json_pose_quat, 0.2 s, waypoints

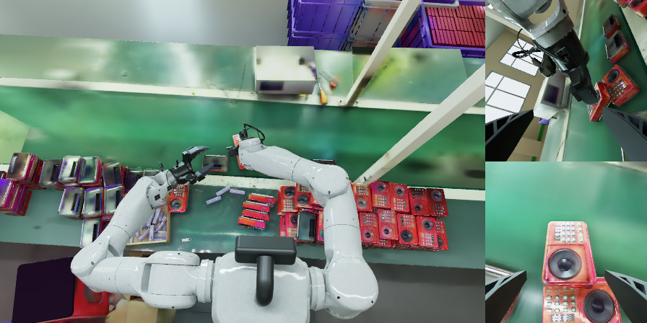R 548 62 89, 49 13 -86, 28 -96 1, 89. L 458 197 191, 64 -75 -19, -45 -16 -88, 89. Camera -10 50 1315, 38 1 -93, 6 -100 1
{"right": {"position": [0.548, 0.062, 0.089], "rotation": [0.031, -0.955, -0.140, -0.258], "gripper": 0.089}, "left": {"position": [0.458, 0.197, 0.191], "rotation": [0.077, -0.425, 0.643, -0.633], "gripper": 0.089}}

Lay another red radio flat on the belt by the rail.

{"right": {"position": [0.551, 0.061, 0.090], "rotation": [0.030, -0.955, -0.142, -0.260], "gripper": 0.090}, "left": {"position": [0.458, 0.197, 0.190], "rotation": [0.077, -0.425, 0.640, -0.635], "gripper": 0.090}}
